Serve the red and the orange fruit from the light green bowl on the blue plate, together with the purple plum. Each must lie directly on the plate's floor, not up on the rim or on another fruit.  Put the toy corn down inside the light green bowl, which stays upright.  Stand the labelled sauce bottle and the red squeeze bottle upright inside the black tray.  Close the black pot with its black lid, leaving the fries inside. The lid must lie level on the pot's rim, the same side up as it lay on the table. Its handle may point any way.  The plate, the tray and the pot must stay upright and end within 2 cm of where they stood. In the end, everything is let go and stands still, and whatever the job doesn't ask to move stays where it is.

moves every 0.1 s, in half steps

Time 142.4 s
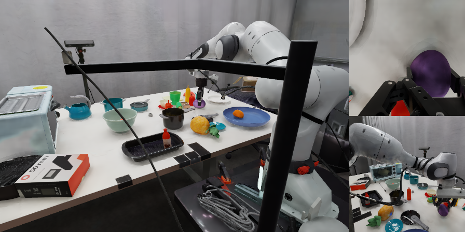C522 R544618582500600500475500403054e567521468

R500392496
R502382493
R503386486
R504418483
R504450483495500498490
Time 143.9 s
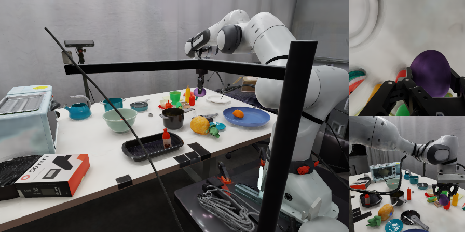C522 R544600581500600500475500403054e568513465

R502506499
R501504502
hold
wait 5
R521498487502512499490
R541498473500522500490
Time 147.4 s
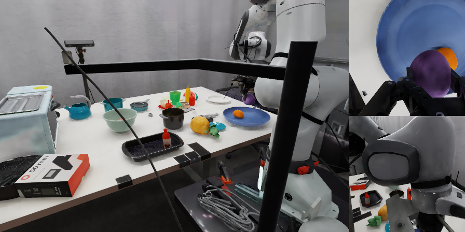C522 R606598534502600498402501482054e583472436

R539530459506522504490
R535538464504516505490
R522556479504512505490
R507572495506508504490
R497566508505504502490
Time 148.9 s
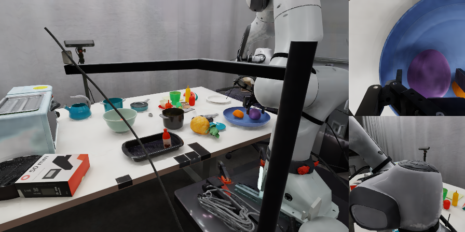C522 R612616527501600498400501491081e585476441

R497502519
R499504513
R501504508
R500502504
R501502502
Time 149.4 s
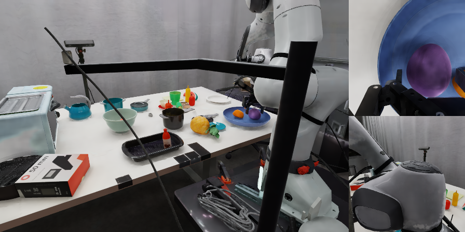C522 R612617529500600500400500491081e585477442

hold
R500480500
R499462498
R499430496
R498400490
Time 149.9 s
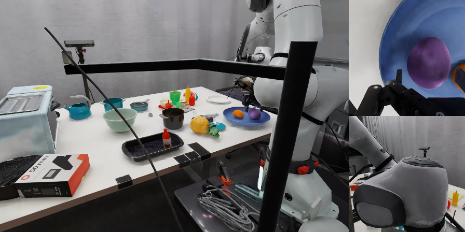C522 R612615531500600501400500491081e585477442

R500394483
R500398478
R500430474
R500460472494502496500
R500482472492502497500
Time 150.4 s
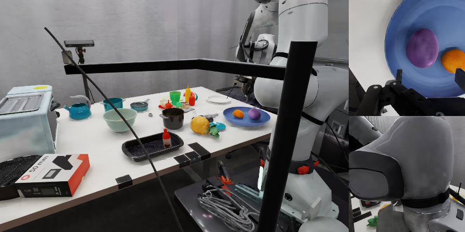C522 R612600533498600503401498490081e586471434

R502492471491502495500
R502494471491502495500
R502494471491502495500
R499492477494502496500
R500492483
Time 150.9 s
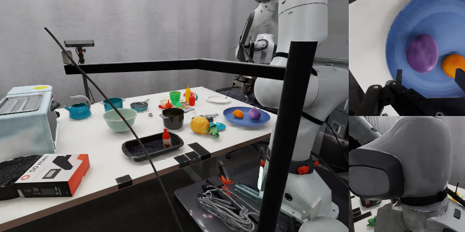C522 R612600530500600500400500491081e585471434

R500492489
R500494494
R501496497
hold
hold
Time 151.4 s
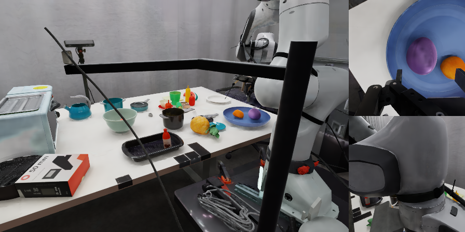C522 R612599529500600500400500491081e585470432

hold
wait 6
R474500504500498500477
R448498504500498500477
R422494503500498500481
R405492503501500502491
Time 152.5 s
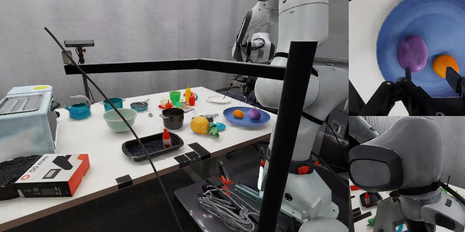C522 R605599530500600499401500490058e583470432

R399488501
R428488496
R429486496
R427486495
R416486495500500500500
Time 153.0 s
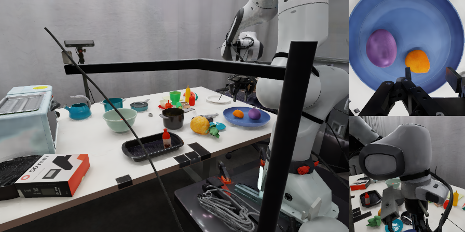C522 R590598531500600500401500490058e580469431

R429488494
R427488495
R425488495
R415486497
R432488497
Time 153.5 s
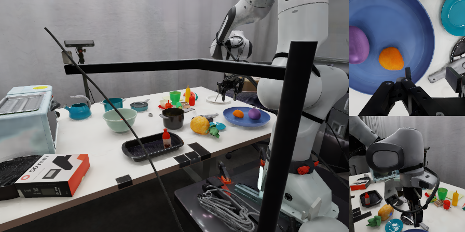C522 R573596531500600500401500489058e576469429

R429486500500500500500
R425486502
R413484504
R429486506
R428486507500498500500
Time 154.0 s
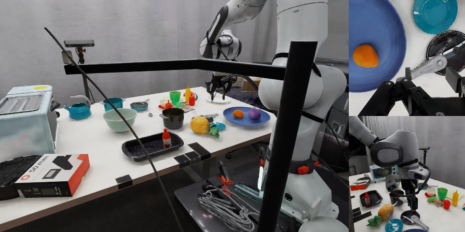C522 R559595530500600500401500488058e573469428

R426488508
R416488510
R431492510
R427494512
R423498513
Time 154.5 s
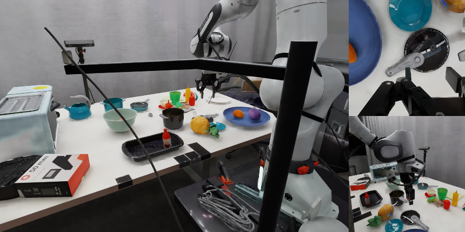C522 R546592530500600501401500487058e570469427

R412498516
R429500515
R425502517
R421500518
R410500518497500499500
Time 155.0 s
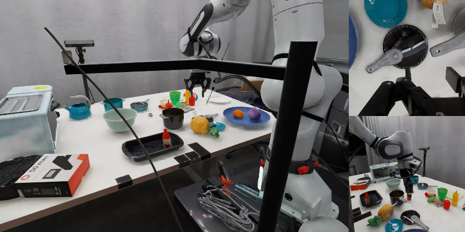C522 R530590530500600501401500487058e566471429

R427500516
R422502516
R420502516
R410500516
R425502517
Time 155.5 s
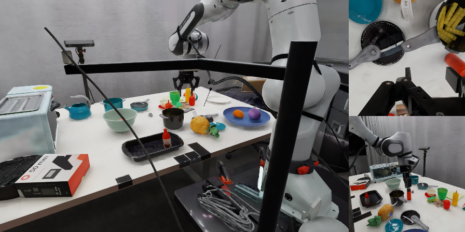C522 R517589531500600501401500487058e561473431

R422502516497498499500
R425502517
R425502517
R431502516
R444504516
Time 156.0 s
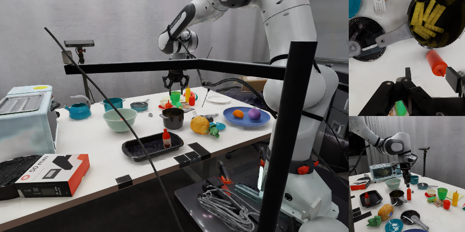C522 R502587531500600500401500486058e556476433

R454506514
R460506514
R467506513
R468506513
R470506510
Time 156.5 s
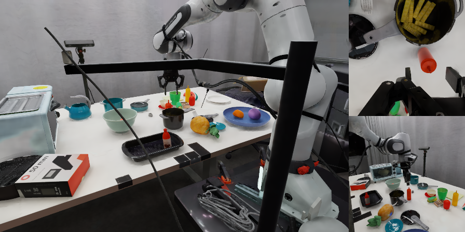C522 R497587532500600500401500486058e554479435

R471508509
R471508509
R475508508
R481508507
R486508508
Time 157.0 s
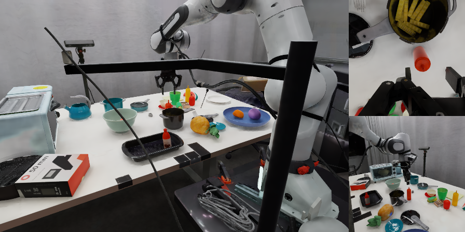C522 R494587532500600500401500486058e552480435

R490508506
R491508506
R491508506
R493506505
R497502503
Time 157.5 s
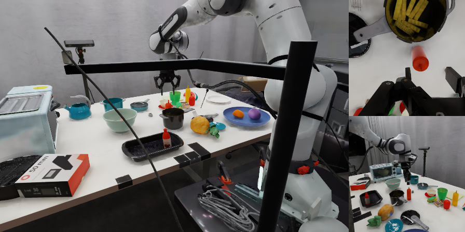C522 R492588533500600500401500486058e551481436

hold
hold
hold
hold
hold
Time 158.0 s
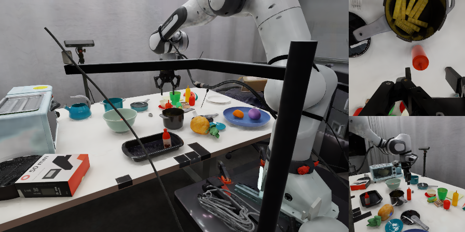C522 R492588534500600499401500486058e551482437

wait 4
R504524505
R504548511
R503572512
R499586513
R494584513
R492576512506498504500
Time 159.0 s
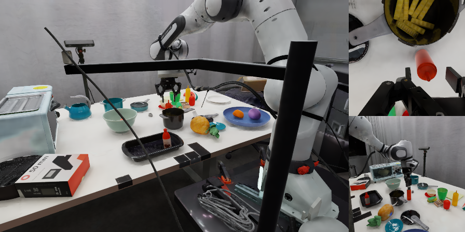C522 R494598534502600498401501487058e550485440

R492562512506498504500
R493550509504498505500
R495540509504498505500
R495534509504498505500
R495526509504498505500
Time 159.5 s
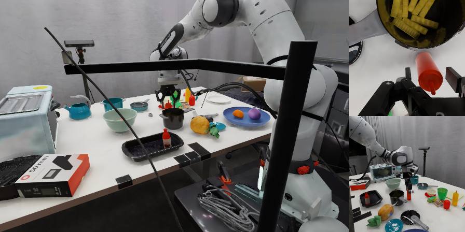C522 R493607534502600498401502487058e548489443

R496522506504498505500
R494516507504498505500
R494514507504498505500
R496512506504498505460
R496510506504498505460
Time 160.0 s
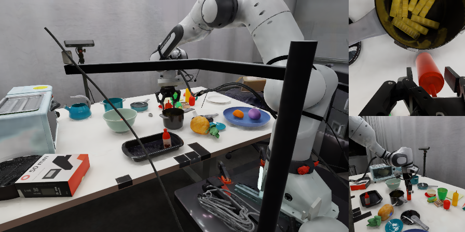C522 R493608534502600498401502487054e547490443

R496510506504498505460
R496510506504498505460
R497510503503498503465
R500510500501498504466
R499510498501500502467
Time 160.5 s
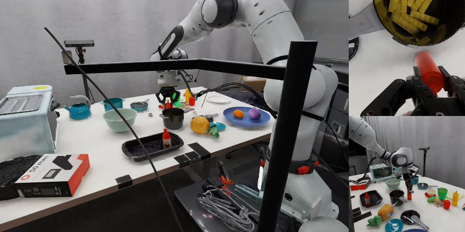C522 R493609536501600501401501486033e547490443

R500508496499500503467
R502508495
R502508495
R502508495
R502508493
R502490493
R502470493
R502434493
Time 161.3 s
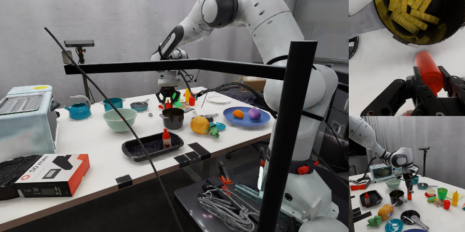C522 R493609536500600501401500485033e548490443

R502398493
R503384490
R506384487
R506416487
R508448488494502496490
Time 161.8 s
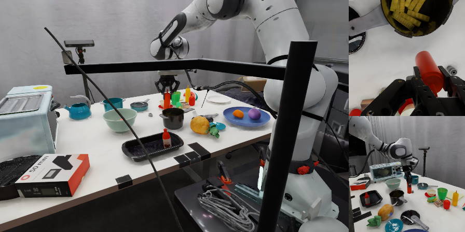C522 R492593536498600502401498485033e551484439

R507474491494502496490
R508484493496502495490
R506486493
R506484493
R505484496
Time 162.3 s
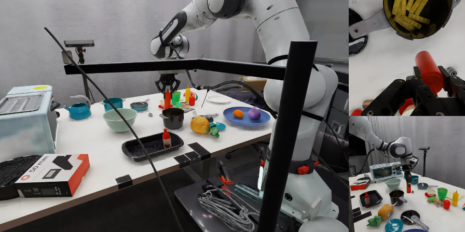C522 R492593535499600501401499485033e551483439

R502484499
R500488500
R497492499
hold
hold
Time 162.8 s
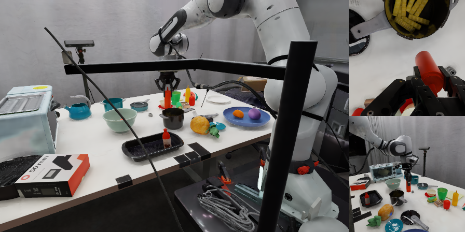C522 R492590535500600500401500486033e551483438

hold
R503502501
R503502501
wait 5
R500482485500492500490
R498462468500484500490
R496448441498476501490
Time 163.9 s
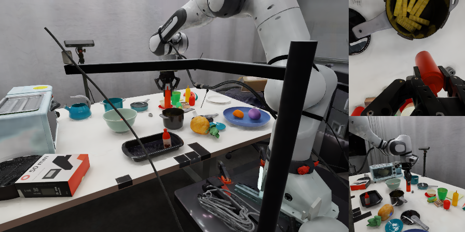C522 R492589534501600500401501483033e551482437

R495442418498470501490
R497444406499468503490
R499458395499468503490
R503472389499468503490
R505484388501468502490
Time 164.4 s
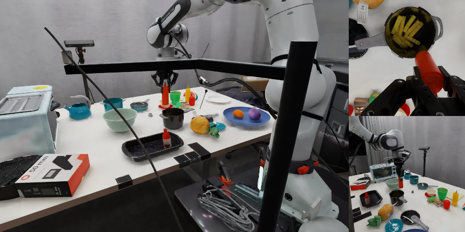C522 R490581520501600499405500469033e555474428

R504496391501466502490
R501502394503466503490
R498506397504466505490
R497510400504466505490
R497510400505466507490
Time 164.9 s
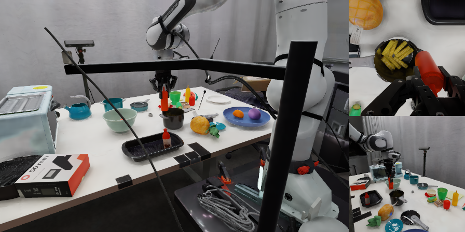C522 R489582499502600497413501450033e560467418

R498510402505468507490
R498510402507468506490
R498512404507468506490
R497512405505466507490
R497518406505468507490
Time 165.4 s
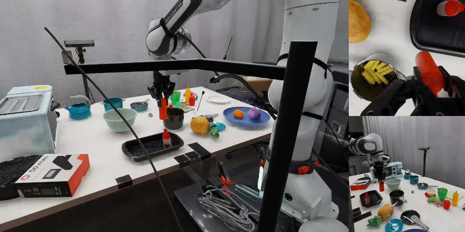C522 R488585482502600498422500437033e563464411

R497524411505470507490
R496528413505472507490
R496546431505480507490
R497560449505486507490
R498566467504492505490
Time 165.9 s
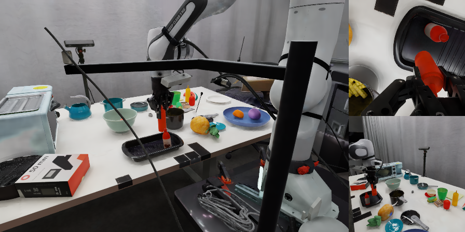C522 R487593466502600498432500427033e565462406

R497554482504494505490
R491550495504496505490
R488544503504498505490
R487540505504500505490
R487536505504500505490
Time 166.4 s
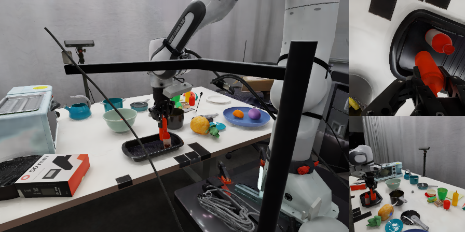C522 R488601463502600499433500426033e562464408

R487532505504500505490
R487528505502500506490
R487524505502500506490
R488524507502500506490
R488522507504500505490
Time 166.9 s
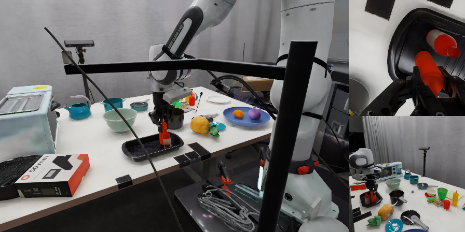C522 R488606463502600498433500425033e559465411

R488518507504500505490
R490512506504500505490
R490508506504500505490
R490504506504500505490
R490504506504500505490
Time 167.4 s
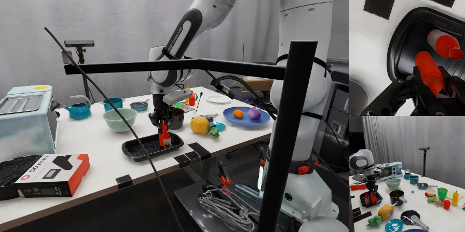C522 R488608463502600499434501425033e558466412

R490504506502500506490
R491504504
R494502502
R496502501
hold
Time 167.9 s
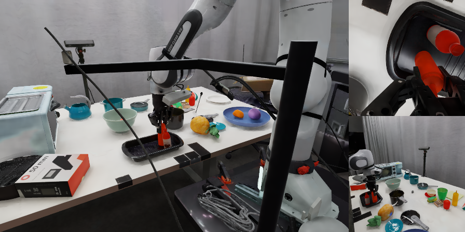C522 R487608464500600500434500425033e558466412

hold
hold
R499502498500500500517
R499502498500500500517
R499502498500500500517
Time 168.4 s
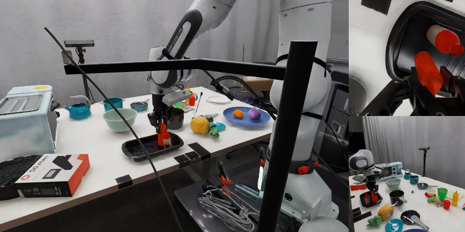C522 R487608464500600500434500425045e558466412

R502502499500500500509
hold
R501496502
R501494502
R500494500
R500494500
R500494500
R500494500
R500466500
R498436501
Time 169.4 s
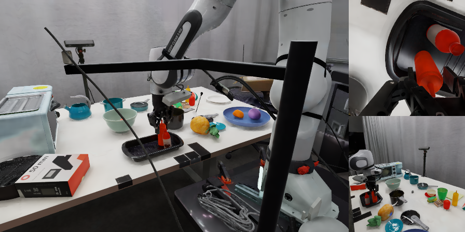C522 R486608464500600500434500425050e558466412

R480402514500500500517
R465378527497498497517
R445396539495488493513
R432428546492480490500
R426462551491472488500
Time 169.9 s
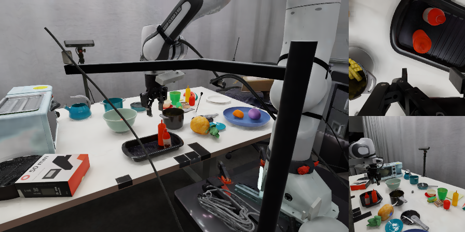C522 R480589469500600502436501423067e563463408

R440492543491476488500
R436512549490474487500
R431522555492472484500
R424522564492468484500
R436522556494474485500
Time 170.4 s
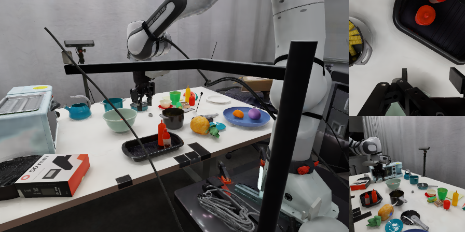C522 R467587478504600499450501413067e553470416

R432522557494472485500
R429522560494470485500
R420518564493468483500
R433518554494474485500
R430522558494472485500
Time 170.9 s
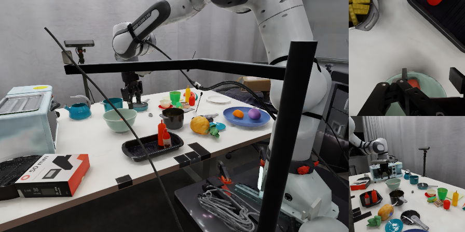C522 R455588487510599497465501406067e542480426

R432522557496472484500
R431522555496472484500
R436522551497474486500
R449522540497480488500
R458520534498484490500
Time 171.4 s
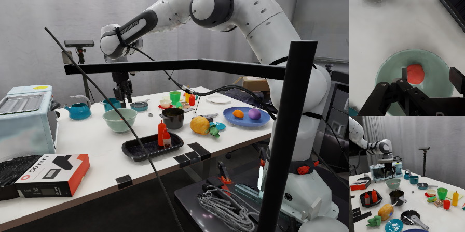C522 R446589494514599497477500403067e533492432

R467518530498486490500
R472514526498486490500
R475514523498486490500
R478516520498488490500
R479516517501488491500
